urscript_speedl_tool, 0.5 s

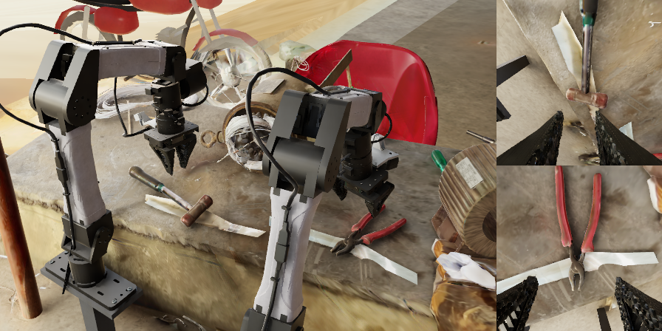R 224 648 893, 17 97 16, 67 0 -74, 81. L -160 627 1003, 4 100 -6, 74 1 68, 35. Camera 757, 0 53 85, 100 0 0

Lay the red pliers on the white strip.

speedl(in_tool([-0.002, -0.001, 0.000, 0.00, 0.00, 0.00]), a=5) # right
rq_move(32) # right
speedl(in_tool([0.000, 0.000, 0.000, 0.00, 0.00, 0.00]), a=5) # left
rq_move(158) # left
